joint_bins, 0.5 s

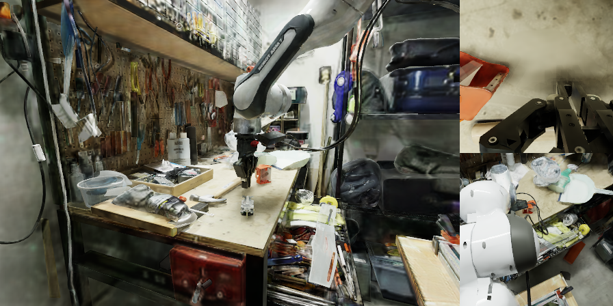R joints -11 22 -5 -115 2 140 -14, 587 -166 22, 2 -1 -100, 6 100 -1, 14. Camera 297 484 252, 47 -87 -17, -88 -47 -1

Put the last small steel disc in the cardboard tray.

136 138 130 155 129 120 137 0
